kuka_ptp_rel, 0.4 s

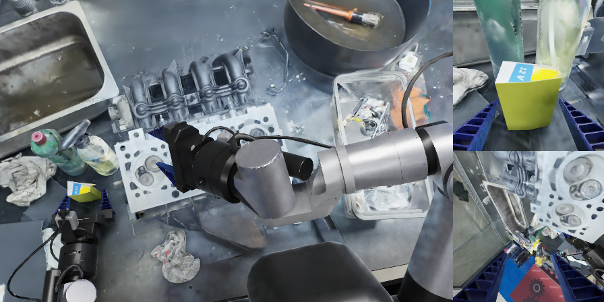R joints 43 -170 -92 -113 104 -42 -77, 392 159 329, 56 55 -62, -74 0 -67, 67. L joints 20 30 15 -108 89 18 146, 415 400 32, 97 -10 -22, -10 -100 0, 91. Camera 140 71 1034, 30 -6 -95, -20 -98 0

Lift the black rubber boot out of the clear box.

R: GRIP(66.2)
L: PTP_REL {A1 1.14, A2 6.18, A3 5.20, A4 -9.89, A5 -5.54, A6 1.86, A7 -8.63}
L: GRIP(92.2)
